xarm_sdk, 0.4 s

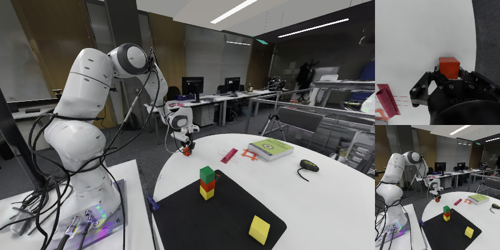R 518 193 23, 0 0 -100, -33 94 0, 51. Camera 174 -492 540, 42 83 -37, 88 -46 -3
arm.set_servo_cartesian([517.7, 193.0, 23.4, -179.8, 0.1, -160.4])
arm.set_gripper_position(500)

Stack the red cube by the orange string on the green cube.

arm.set_servo_cartesian([508.6, 150.1, 76.2, -180.2, 0.0, -161.6])
arm.set_gripper_position(106)
